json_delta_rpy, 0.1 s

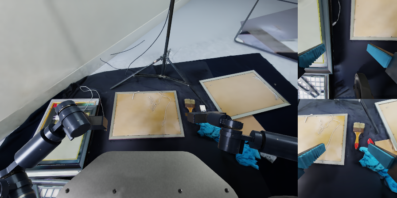R 562 -270 203, 59 12 -80, 9 -99 -7, 91. L 464 271 204, 19 1 -98, 5 -100 0, 91. Base. Camera 152 -1 903, 59 -1 -81, 0 -100 1

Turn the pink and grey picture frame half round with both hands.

{"right": {"position": {"x": -0.3, "y": -0.7, "z": -0.5}, "grip": 1.00}, "left": {"grip": 1.00}}
